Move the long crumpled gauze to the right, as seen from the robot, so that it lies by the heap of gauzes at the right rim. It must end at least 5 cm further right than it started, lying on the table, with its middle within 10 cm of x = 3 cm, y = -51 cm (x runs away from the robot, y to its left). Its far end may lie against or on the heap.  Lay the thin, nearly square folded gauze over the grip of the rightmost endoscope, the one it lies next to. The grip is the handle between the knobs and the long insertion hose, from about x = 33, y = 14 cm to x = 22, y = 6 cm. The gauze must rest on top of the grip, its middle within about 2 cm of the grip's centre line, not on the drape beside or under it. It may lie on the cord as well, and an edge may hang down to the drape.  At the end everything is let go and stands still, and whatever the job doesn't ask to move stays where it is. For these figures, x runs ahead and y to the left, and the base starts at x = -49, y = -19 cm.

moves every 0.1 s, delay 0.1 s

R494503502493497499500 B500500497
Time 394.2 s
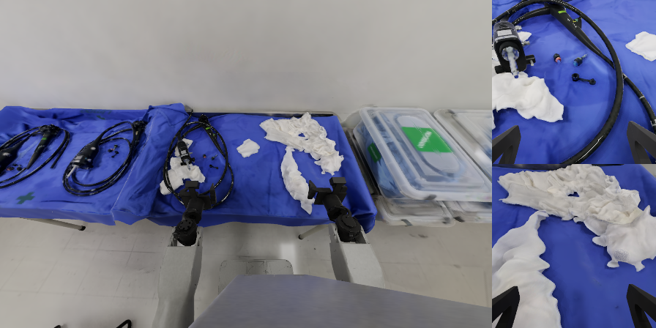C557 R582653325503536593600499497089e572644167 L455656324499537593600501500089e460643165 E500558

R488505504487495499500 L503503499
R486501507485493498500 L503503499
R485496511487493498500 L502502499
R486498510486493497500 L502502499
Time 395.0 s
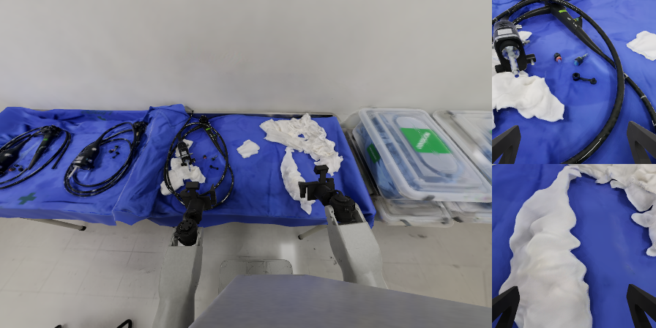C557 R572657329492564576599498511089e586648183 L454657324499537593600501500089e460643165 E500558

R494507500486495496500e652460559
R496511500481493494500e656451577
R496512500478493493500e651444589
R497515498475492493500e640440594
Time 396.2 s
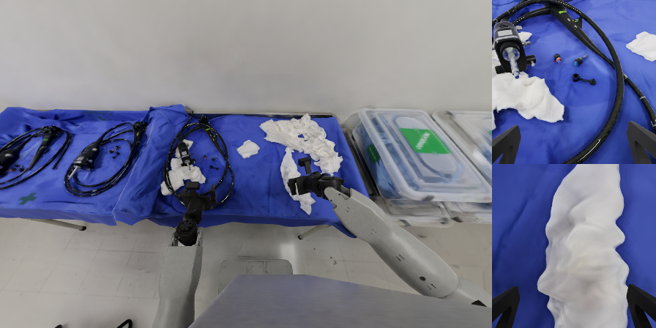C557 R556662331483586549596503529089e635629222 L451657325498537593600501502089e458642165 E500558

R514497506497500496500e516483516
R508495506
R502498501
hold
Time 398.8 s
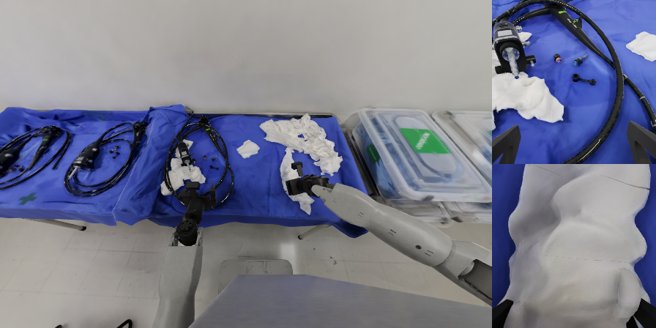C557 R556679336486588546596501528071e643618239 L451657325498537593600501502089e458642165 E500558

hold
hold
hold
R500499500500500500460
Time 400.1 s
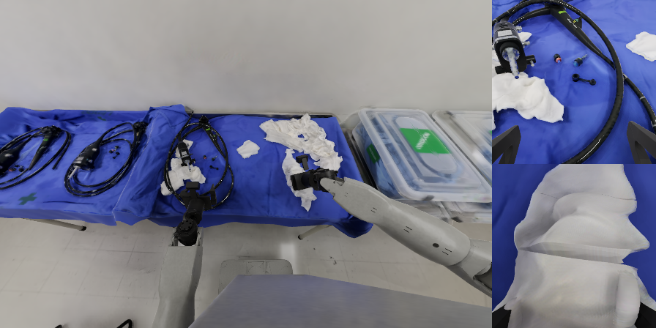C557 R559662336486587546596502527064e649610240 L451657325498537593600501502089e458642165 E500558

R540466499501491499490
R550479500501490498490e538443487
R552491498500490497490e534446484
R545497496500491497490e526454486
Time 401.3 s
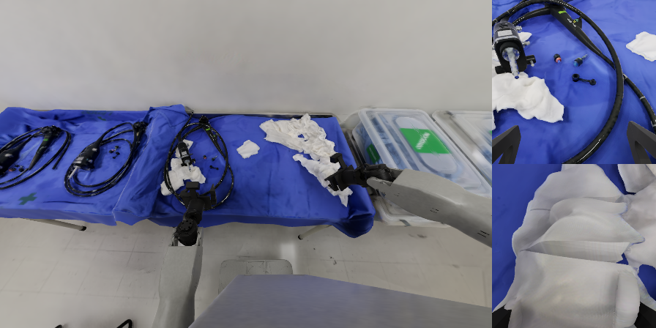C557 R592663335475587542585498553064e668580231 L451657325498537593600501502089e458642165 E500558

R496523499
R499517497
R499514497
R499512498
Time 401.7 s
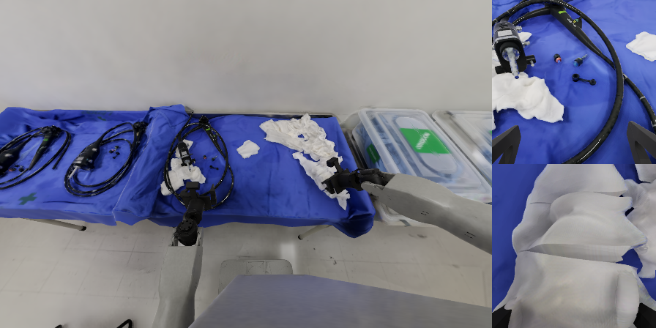C557 R592669335475587542584499554063e667583232 L451657325498537593600501502089e458642165 E500558

R499513499
R498512498e498501505
R498511497e499500505
R501509499
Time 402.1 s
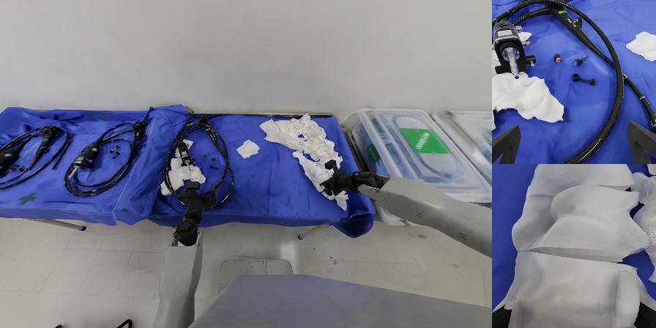C557 R590675333473587541584500555063e667584232 L451657325498537593600501502089e458642165 E500558

R503505504
R502508501
R501506499
R499503499
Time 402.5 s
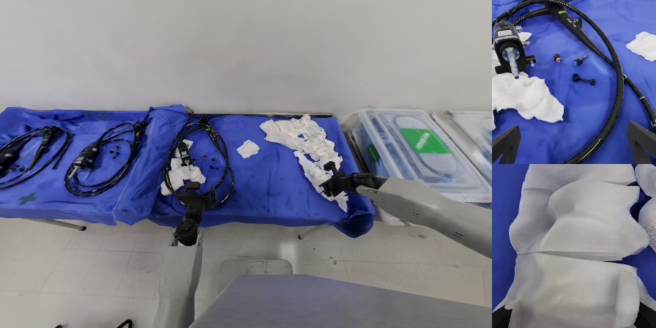C557 R592676335474587542584499554063e666585233 L451657325498537593600501502089e458642165 E500558

R499501499
R499501499
R499501499
hold
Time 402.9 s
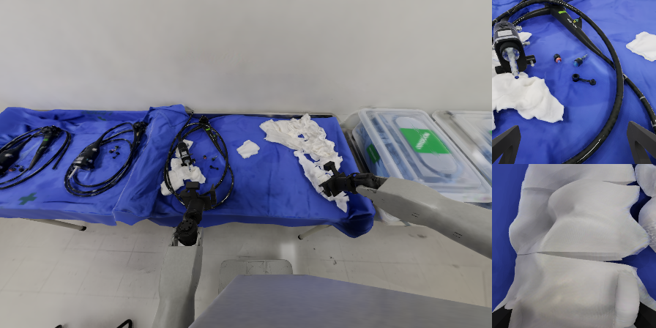C557 R591676335474587542584500554063e666585233 L451657325498537593600501502089e458642165 E500558

hold
hold
R500500499500500500527
R500500500500500500527
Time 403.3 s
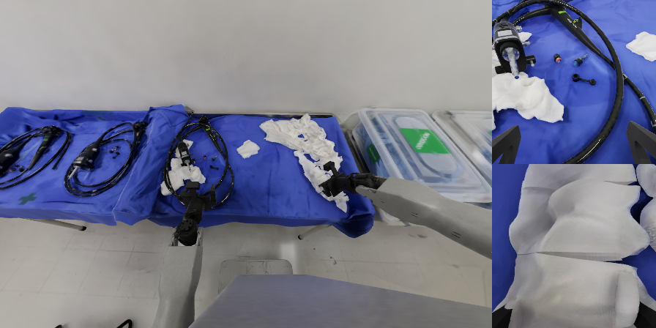C557 R591676335474587542584500554064e666585233 L451657325498537593600501502089e458642165 E500558

R500499500500500500525
R500499500500500500506
hold
hold
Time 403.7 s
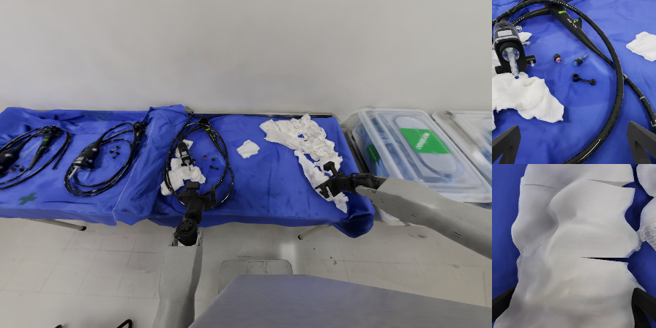C557 R591676335474587542584500554088e666585233 L451657325498537593600501502089e458642165 E500558

hold
R501484499
R502470497
R504459494
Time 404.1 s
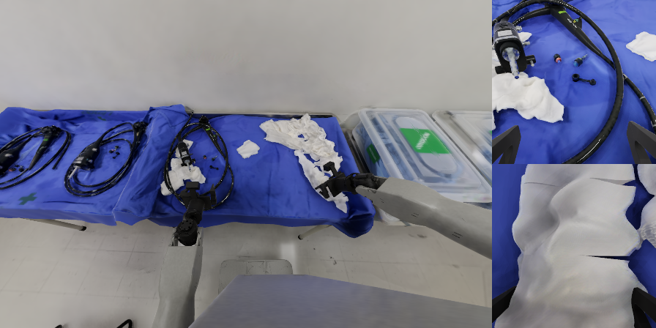C557 R591674333473588540584501554088e667583232 L451657325498537593600501502089e458642165 E500558

R508452496
R510448492
R511446487
R510465491
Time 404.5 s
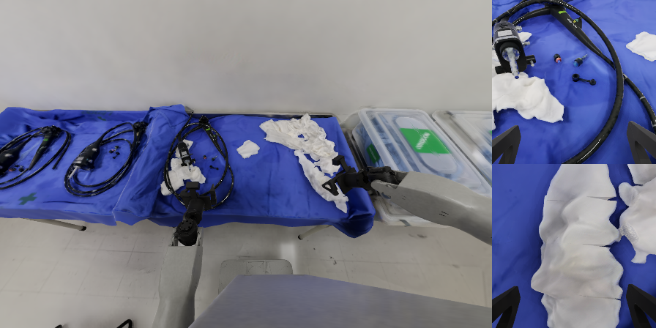C557 R593655330473587540584501554088e671573229 L451657325498537593600501502089e458642165 E500558

R507485497
R501498499
R498501498
hold
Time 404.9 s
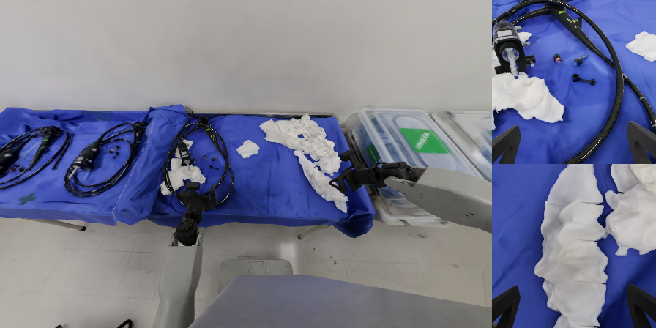C557 R595650330474587542584499554088e673567227 L451657325498537593600501502089e458642165 E500558

hold
hold
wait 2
L506496513496503501494
L511493527492507503494
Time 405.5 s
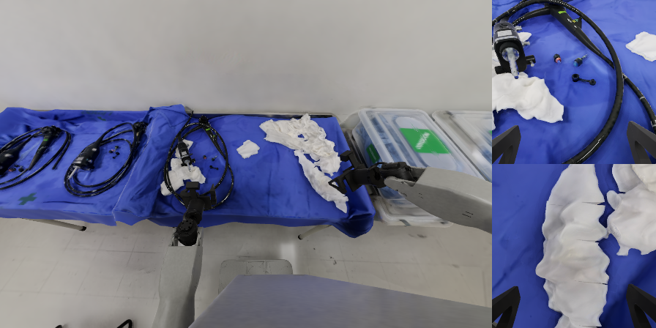C557 R594650330474587542584499554088e673568227 L451658325498539592600501501087e457643169 E500558

L513487538492509504500
L510482542493508504495
L511485539492508504495
L513488538491509504500
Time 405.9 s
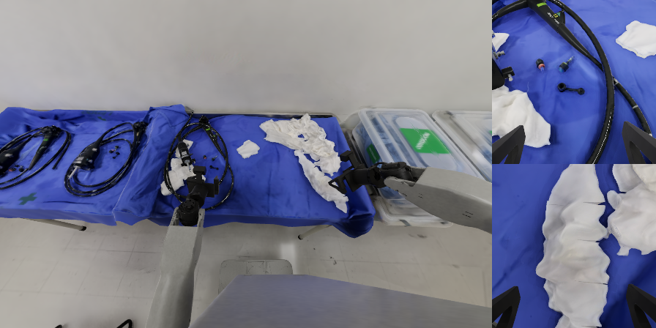C557 R594650330474587542584499554088e673568227 L457655338507552585599504489078e450648185 E500558

L511487538492508504494
L509486539492508504494
L511486538492508504500
L511490538490509505494e368452588
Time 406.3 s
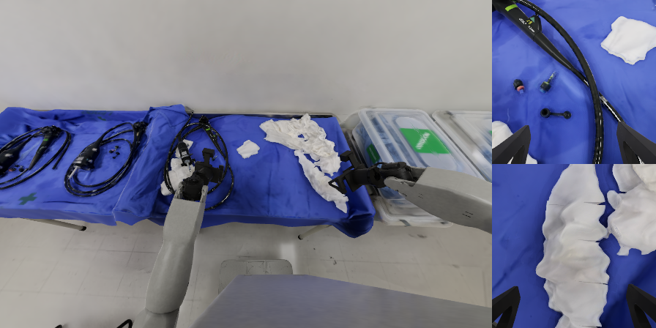C557 R594650330474587542584499554088e673568227 L463653350514560579598505479072e441650203 E500558

L509495541487510507494e365436603
L512500544483512508500e373425615
L512501552481512509493e385416627
L507503558480512511493e398408635
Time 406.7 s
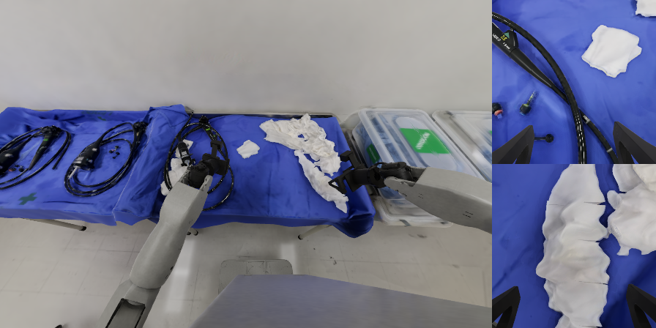C557 R594650330474587542584499554088e673568227 L472650358522564574595503469063e420643220 E500558

L505508560479511512500e413403637
L507514563477511513494e427398639
L507519567476511514493e441394642
L505521571476511515500e453389644
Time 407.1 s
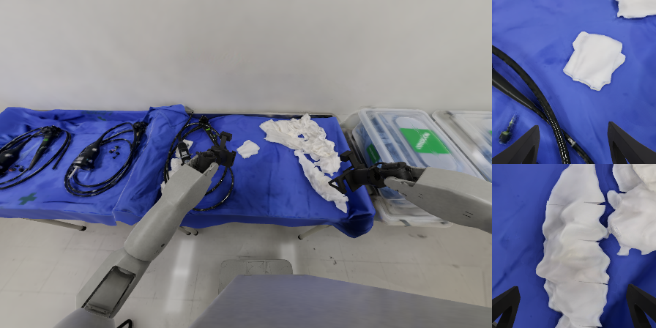C557 R594650330474587542584499554088e673568227 L481651365528569567591502460053e410635238 E500558

L506525576475511516494e466386646
L497522570477509515494e468389633
L498525574477509516500e482390632
L489521568480507515500e482393620
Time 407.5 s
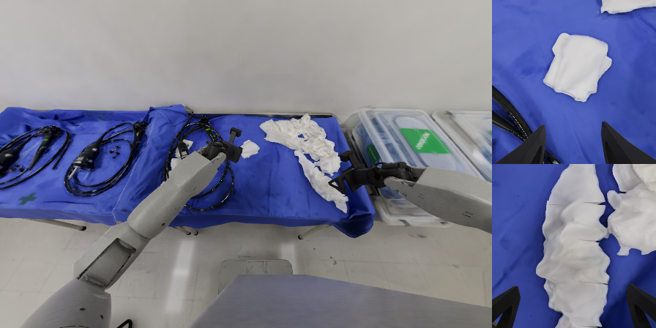C557 R594650330474587542584499554088e673568227 L489655370531575558588501452046e407627253 E500558

L489521571480507515500e493396617
L483517566483505514500e492400605
L480513562485503513500e494403596
L481512562485503513493e502407592
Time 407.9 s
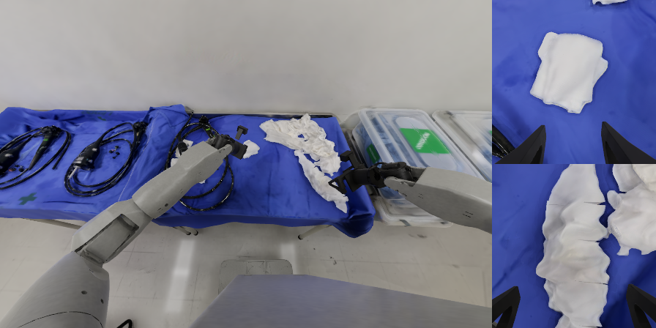C557 R594650330474587542584499554088e673568227 L493660375531582549584500446046e406618266 E500558

L482510562487503512493e508411587
L483508561488503512500e513415581
L485505558489502510500e516420575
L488502554491502509500e518426568
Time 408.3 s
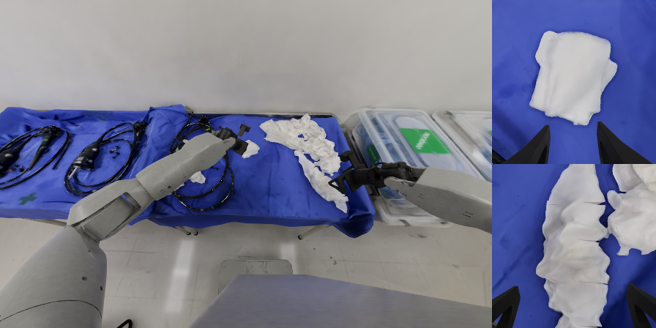C557 R594650330474587542584499554088e673568227 L493665382528587541582500443039e406607279 E500558

L490498549493502508500e519432560
L490495545495501507500e518438552
L492493540496501506500e518444545
L495491535497501504500e517452538
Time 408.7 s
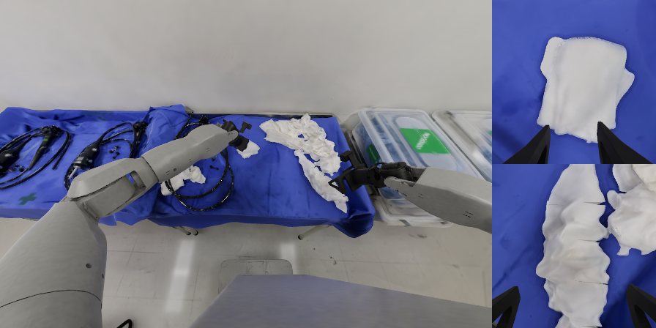C557 R594650330474587542584499554088e673568227 L493668388525591534581500441039e410596290 E500558

L498490530499501503500e516461530
L500488522e511474519
L503487513
L505492504
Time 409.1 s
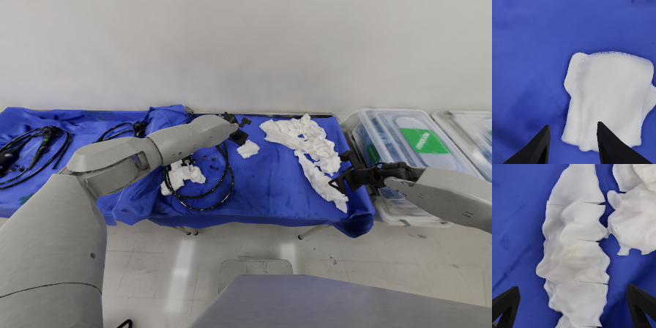C557 R594650330474587542584499554088e673568227 L492665397522592533580502441039e413586297 E500558

L502499499
L501501498
L501500498
hold
L503511502499501500500
L505520505499503500500
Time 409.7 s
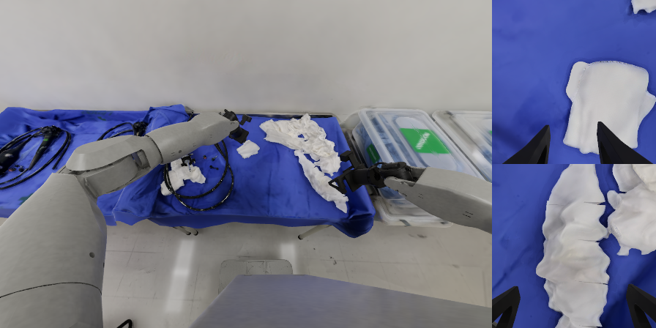C557 R594650330474587542584499554088e673568227 L493666396524592532580500440039e415586298 E500558

L505521506500503500500
L505516504
L503512504500501500500
L502510504
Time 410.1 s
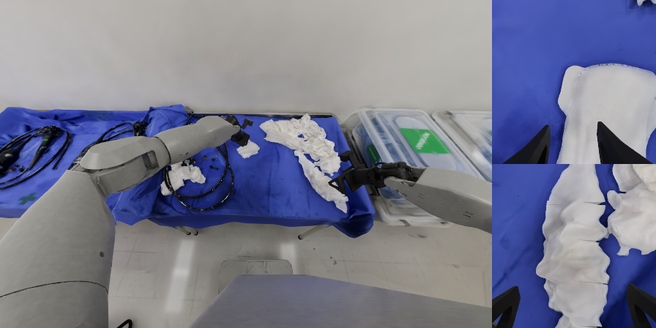C557 R594650330474587542584499554088e673568227 L494674398525592531578499438039e419588299 E500558

L502509502
L502505501
L501505501
L500505501
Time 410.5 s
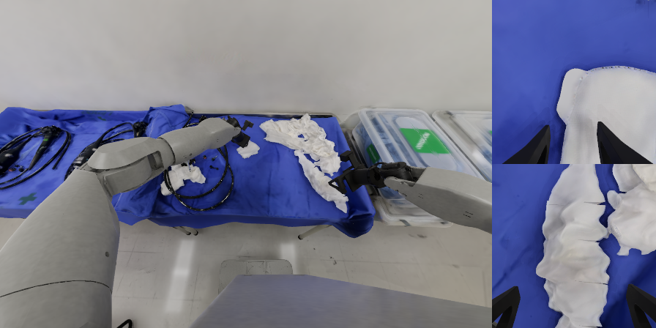C557 R594650330474587542584499554088e673568227 L495677398525592531578499438039e421589300 E500558

L500506501
L500507500
L500505500e504507497
L499505499500501501460e503507497
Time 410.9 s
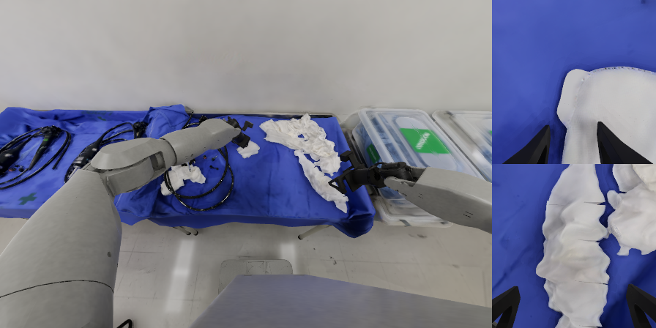C557 R594650330474587542584499554088e673568227 L495678399526591531578500437039e422590300 E500558

L499507496499501501460
L497504498500500502475
L497505497499500501491
L499504497499500501491
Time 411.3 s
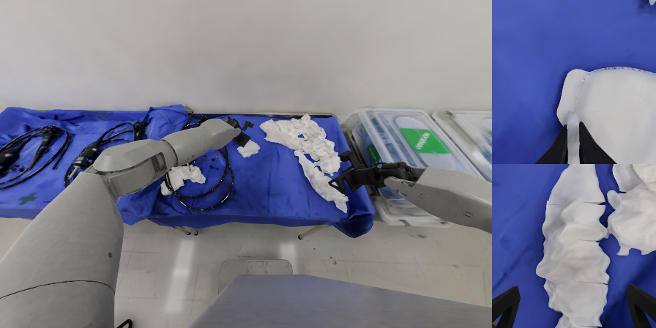C557 R594650330474587542584499554088e673568227 L495678400526591532578500437009e422591299 E500558

L499504497499500501492
L499503497
L499503497
L499503497
L499503498
L499502498
L499502498
L499502498
L499502498
L491487497500496500491
L484472497501491500491
L479467498502487499491
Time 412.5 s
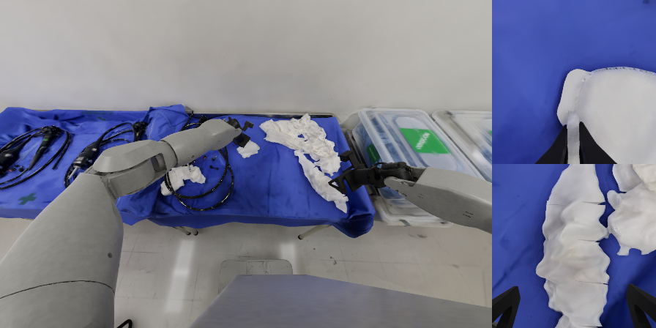C557 R594650330474587542584499554089e673568227 L494677398523592532580501440009e421591298 E500558

L477466506504484499491
L483475506504482498491e484495493
L491484502503482498491e490496496
L493487502503482499491
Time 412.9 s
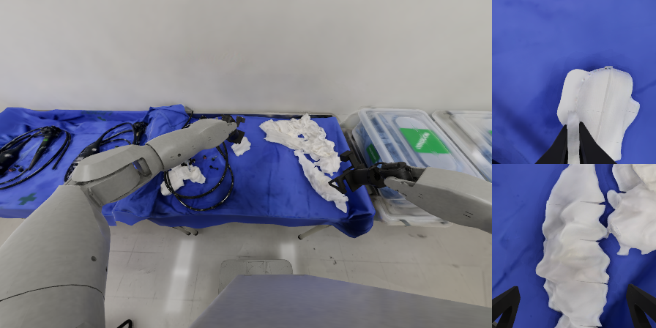C557 R594650330474587542584499554089e673568227 L485669397514591538592502460009e413593294 E500558

L494485504504482498491
L494485504505481497491
L490488503504481498491
L489490502504480499491e498498499
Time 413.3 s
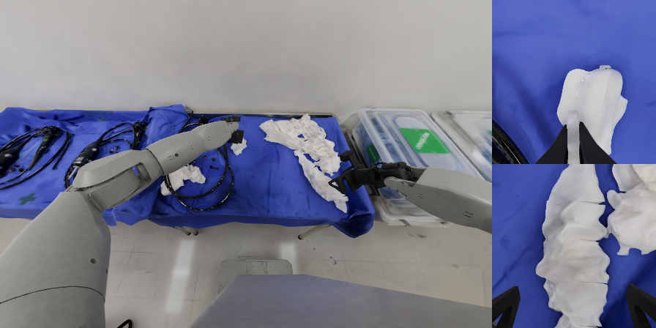C557 R594650330474587542584499554089e673568227 L482667397504590544599504485009e412595292 E500558

L490488503504480499491e499496501
L491483506504481499491
L491480508505481498491
L491483507505480498491
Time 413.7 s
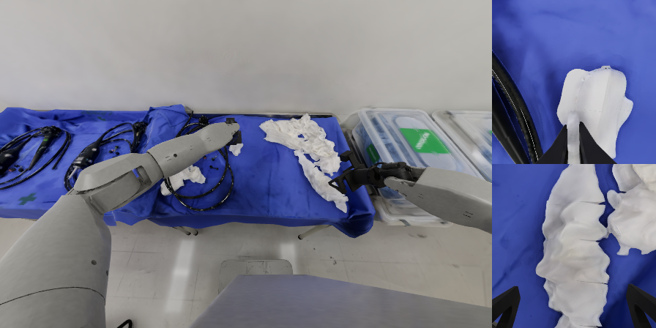C557 R594650330474587542584499554089e673568227 L476666396489588546599503517009e412595292 E500558

L493484505505481499491
L487476511506478499491e503424536
L483468516508473500491e508426532
L480468517510473498491e509437522
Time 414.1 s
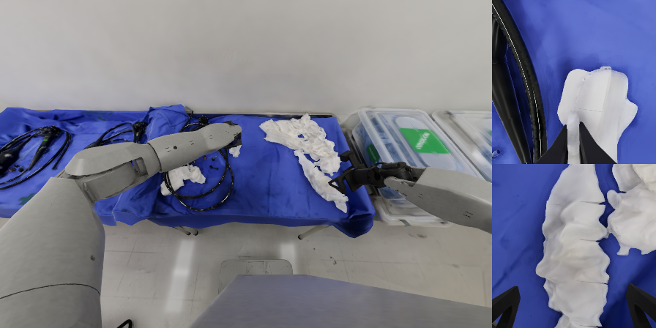C557 R594651330474587542584500554089e672567227 L475669393483588544595502533009e412584297 E500558

R501498500 L484470515507478501491e512450515
R500495501 L486473513507485500491
R500496501 L497477508503491500491
L490486502502492501491
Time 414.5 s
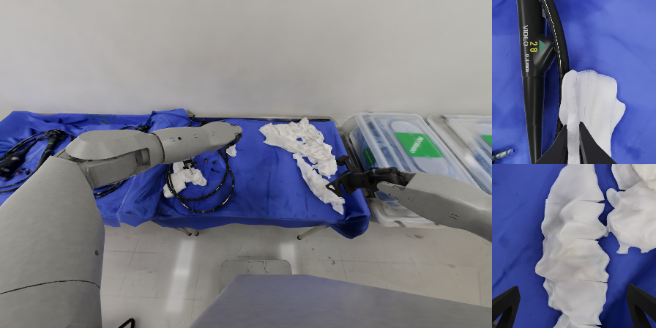C559 R598659324475587542585499553089e674572221 L471673391472584546584499554009e418581296 E500558

R499503498 L483488500502492502491
R499503498 L486486502502494501491
L486489503502494501491
R501504500 L485492505503494501491
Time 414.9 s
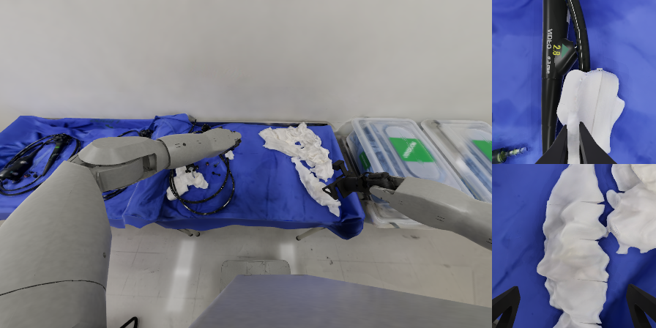C558 R599665328475587542585499553089e674575227 L469679394468583545581500558009e421584299 E500558

R501506500 L483495505503493501491
R500506500 L488495504501495500491
R499502498 L492495504501496500491
L496495505502497499491
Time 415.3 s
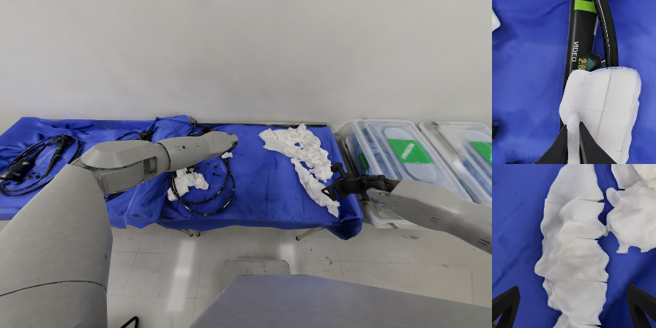C557 R597669327475588541585500553089e671576227 L460684393463582543577502564009e419586298 E500558

L497495506502497499491
L496496506502497499491
L495496507502497499491
L496496507502496499491
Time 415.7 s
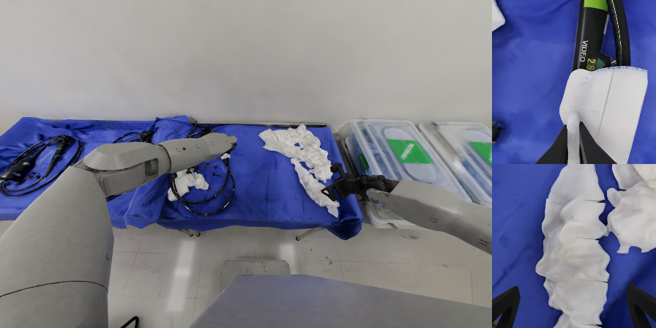C558 R596672321474587541584499554089e671579221 L457688385461582542575501566009e418590289 E500558

L497494507502497499491
L500493506
L502491506
L501490506
